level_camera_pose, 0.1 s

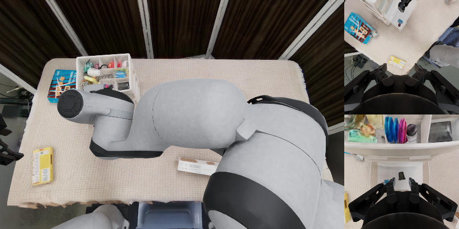R -250 713 263, -2 96 26, 100 0 8, 43. L -470 540 109, 1 100 -1, 63 -1 -78, 85. Camera 844, 0 94 35, 100 0 0
R438678316498596526600500508043 L383635277501600499563499422085

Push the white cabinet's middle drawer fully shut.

R438670310498595530600499508043 L383635277501600499563499423085
